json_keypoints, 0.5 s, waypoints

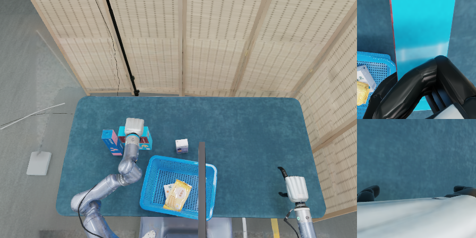R 331 -421 177, 44 38 -81, 86 9 51, 106, tips -12 68 138, -18 161 138, -24 80 86, -35 82 68, -53 81 63. L 513 243 237, 3 -11 -99, 100 0 3, 47, tips 2 91 121, 19 133 142, 23 76 89, 35 81 71, 51 82 61. Camera 58 25 1273, 47 3 -88, 4 -100 -1
{"right": {"points": [278.0, -466.2, 274.5, 277.5, -426.3, 144.9, 385.2, -414.9, 209.2], "thumb": [-12.2, 68.2, 138.2], "index": [-18.2, 160.9, 137.7], "middle": [-23.7, 79.7, 86.3], "ring": [-35.4, 82.4, 67.7], "little": [-52.8, 81.1, 63.1]}, "left": {"points": [509.2, 256.8, 356.2, 546.7, 243.4, 238.1, 479.8, 243.2, 235.9], "thumb": [2.3, 91.4, 120.6], "index": [19.1, 132.7, 142.5], "middle": [23.0, 75.5, 88.8], "ring": [34.8, 81.4, 71.1], "little": [50.6, 81.6, 61.0]}}

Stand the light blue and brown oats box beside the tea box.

{"right": {"little": [-52.9, 81.0, 63.1]}, "left": {"points": [511.4, 260.8, 299.6, 528.2, 247.5, 181.1, 508.2, 247.0, 180.0], "thumb": [2.3, 91.3, 120.8], "index": [19.1, 132.6, 142.5]}}
